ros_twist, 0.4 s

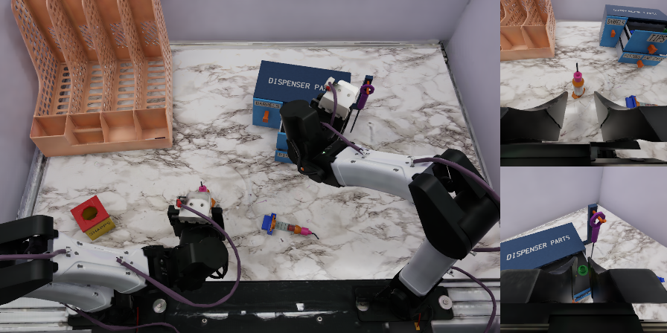R 389 -180 160, 82 -56 -16, -56 -83 0, 24. L 194 122 84, 98 -9 -17, -8 -100 5, 56. Camera -178 32 917, 50 -1 -87, -2 -100 1

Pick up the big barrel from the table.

right_twist: {linear: {x: 0.000, y: 0.000, z: 0.000}, angular: {x: 0.00, y: 0.00, z: 0.00}}
right_gripper: {position: 0.023}
left_twist: {linear: {x: -0.001, y: 0.001, z: -0.001}, angular: {x: 0.00, y: 0.00, z: -0.01}}
left_gripper: {position: 0.056}
